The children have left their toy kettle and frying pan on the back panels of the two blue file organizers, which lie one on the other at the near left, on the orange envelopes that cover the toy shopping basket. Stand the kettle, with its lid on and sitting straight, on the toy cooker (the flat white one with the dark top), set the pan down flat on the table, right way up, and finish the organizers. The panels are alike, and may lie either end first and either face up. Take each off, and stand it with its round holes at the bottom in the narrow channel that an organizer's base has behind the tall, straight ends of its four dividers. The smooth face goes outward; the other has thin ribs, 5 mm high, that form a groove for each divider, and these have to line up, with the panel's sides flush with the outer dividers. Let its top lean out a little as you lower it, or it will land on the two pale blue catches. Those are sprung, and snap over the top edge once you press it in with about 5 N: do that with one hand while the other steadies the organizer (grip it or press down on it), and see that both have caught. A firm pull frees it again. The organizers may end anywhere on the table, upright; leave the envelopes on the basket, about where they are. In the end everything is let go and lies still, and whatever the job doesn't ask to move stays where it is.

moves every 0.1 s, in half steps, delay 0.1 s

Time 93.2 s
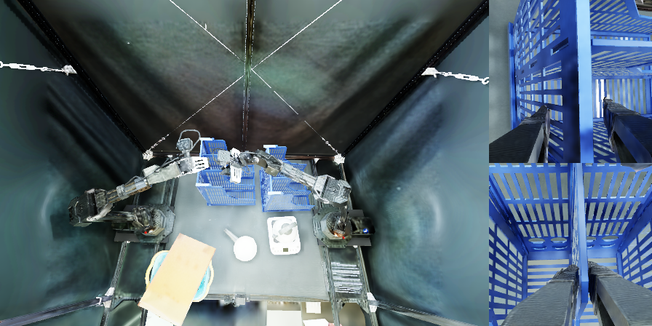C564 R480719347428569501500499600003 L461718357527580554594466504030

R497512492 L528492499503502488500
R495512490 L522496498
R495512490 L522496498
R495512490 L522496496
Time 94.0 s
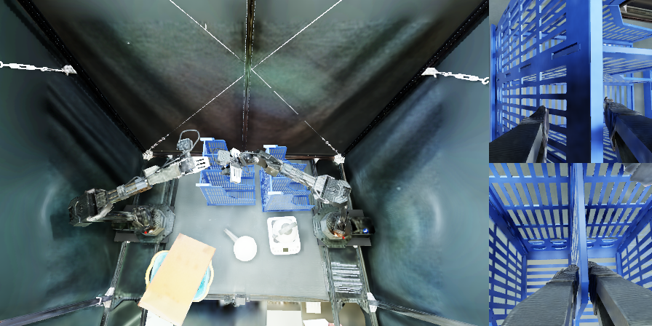C564 R480719347428569501500499600003 L463718358530578555592461505031

L504492502
R502504498 L504490502
R502504498 L504494500
R502502496 L504492500
L502492502
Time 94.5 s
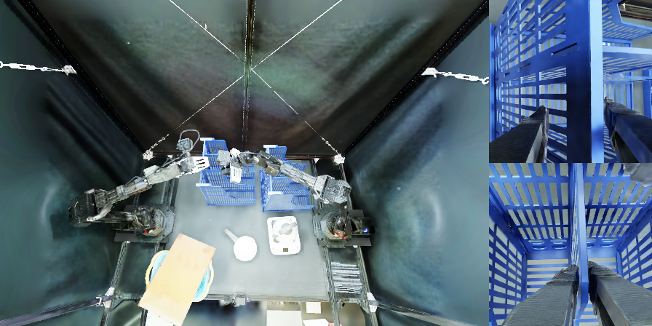C564 R480719347428569501500499600003 L463718358531578555592460505031

R502504496 L504494500
L502492500
L502492500
L502492500
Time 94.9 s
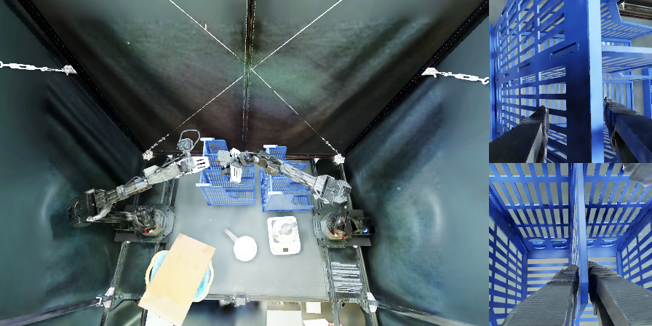C564 R480719347428570501500499600003 L463718358531578555592461504031

R500504498 L502492500
L502492500
L500494500
R500502498500500500539 L491486495502500498511
R500500498500500500539 L481478488502500498511
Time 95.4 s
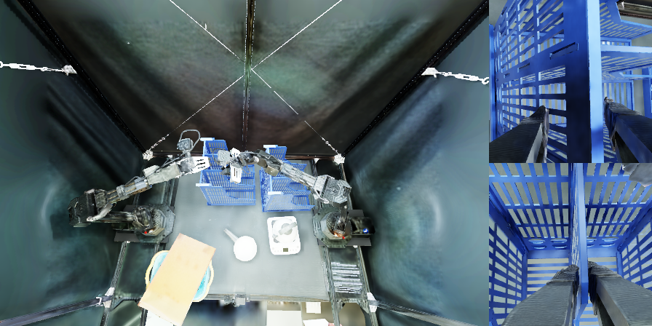C564 R480720347429570501500499600007 L464717358532577554592460503033

R500492498500500502528 L471460475500500500507
R500486496500500504508 L464450463
R500486496 L471464475
R522460498 L463462468
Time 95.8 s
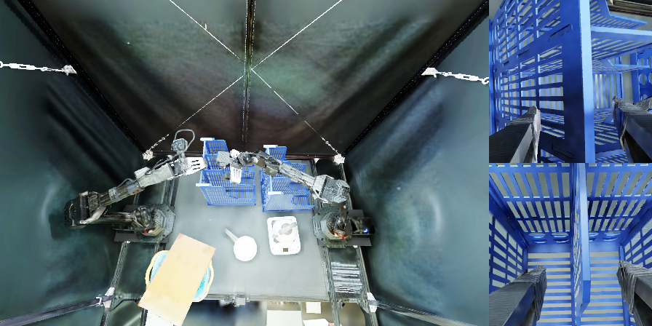C564 R480722347430571500500500600040 L461710353535576554591458501042

R546438499 L448454461501496506500
R557426502 L441456458500496504526
R553432507 L444470467500496504526
R545448510 L450484481501494506515
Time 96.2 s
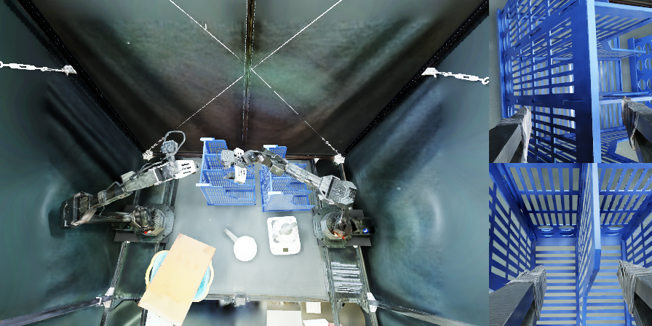C564 R486715345429571499498500600040 L454702345535576554590457501059

R539458508 L458490486501496506500
R527470507 L471496493499496506500
R523472508502502502528 L477500494499496506500
R523476508502502502528 L480502496499496506500
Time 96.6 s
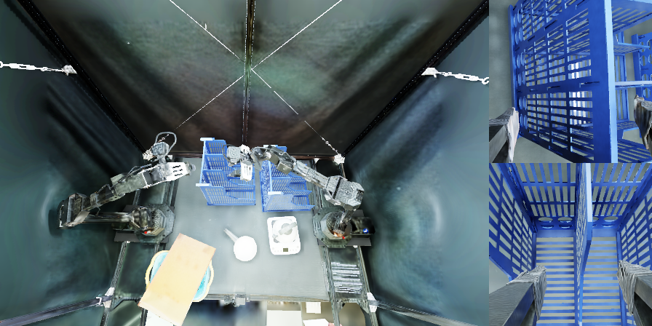C564 R491709345429571499498499600045 L448699342535576554591458501067

R523476508500502502517 L480502496500496504500
R521478508 L481500496500496504500
R519478510 L482502498499496506500
R519478508 L480506498499496508500
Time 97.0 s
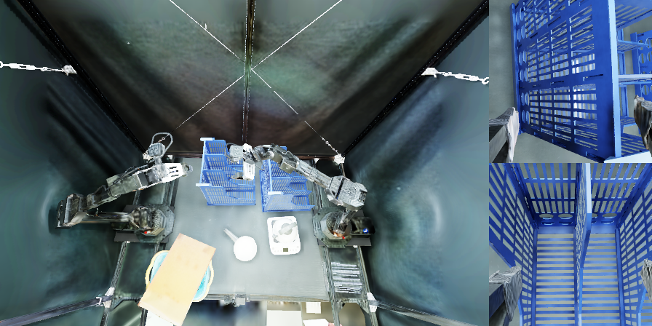C564 R493707345429571499498499600068 L446698340536576554590457501067

R519480508 L482506500499496506500
R515482509 L488506501501496506500
R509488509 L492508503501496506500
R507490507 L494510505499496508500
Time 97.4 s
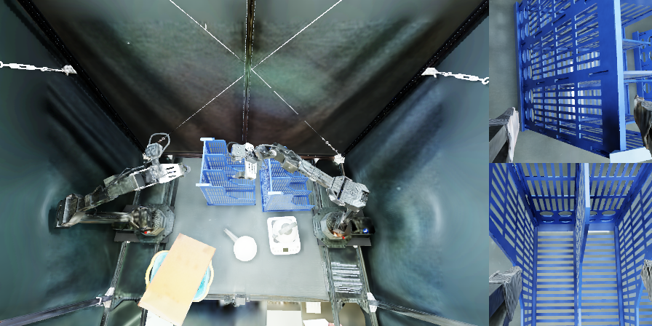C564 R495705345429571499498499600068 L444697339536576554590456501067

R507490507 L492512505499496508500
R507490505 L492510505499496508500
R507490507 L497508506501496506500
R505492508 L498506504
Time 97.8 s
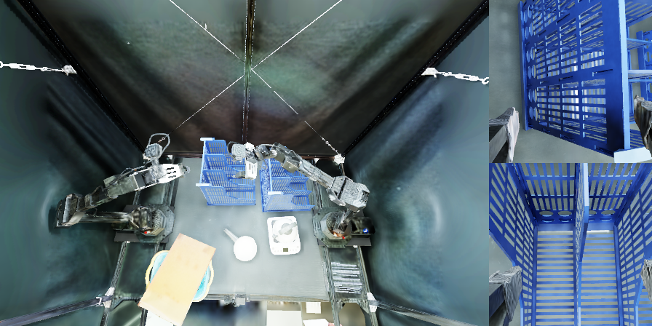C564 R495705346429570500499499600068 L443697339534577554591458502067

R502496504 L498504502
R502498502
hold
hold
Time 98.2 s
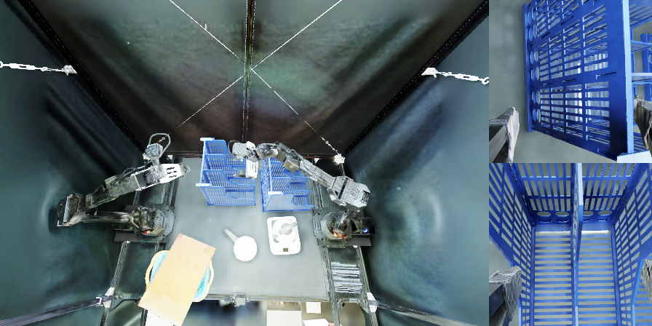C564 R496704346429570500499499600068 L443698340533577555591459502067

hold
hold
hold
hold
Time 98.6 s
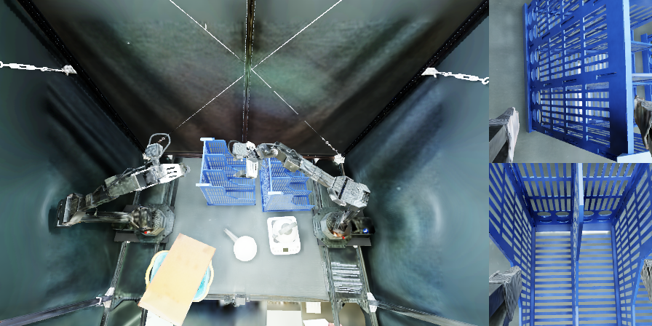C564 R496704346429570500499499600068 L443698340533577555591459502067

hold
hold
hold
hold
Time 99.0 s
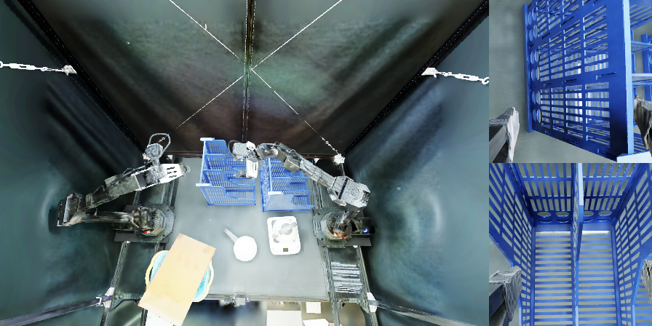C564 R496704346429570500499499600068 L443698340533577555591459502067

hold
hold
hold
hold
